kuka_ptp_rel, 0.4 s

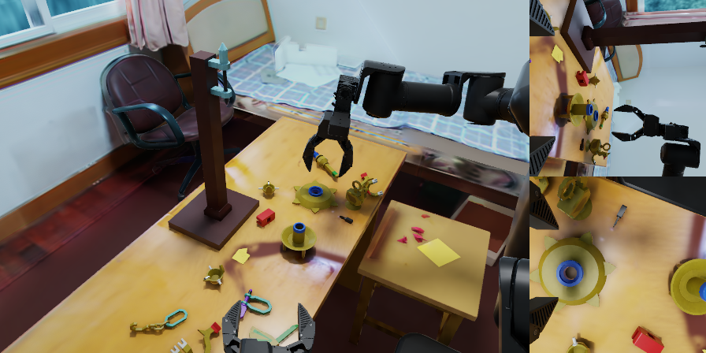R joints -50 -53 49 -101 19 20 94, 491 -245 92, 3 11 -99, 94 35 6, 80. L joints 19 33 13 -104 29 -3 -62, 388 210 110, 50 -86 -11, -86 -50 0, 108. Camera 149 592 760, 43 -66 -61, -84 -55 0

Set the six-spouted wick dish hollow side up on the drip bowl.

R: PTP_REL {A1 -5.30, A2 2.37, A3 6.37, A4 3.34, A5 0.70, A6 -1.77, A7 0.85}
R: GRIP(78.7)
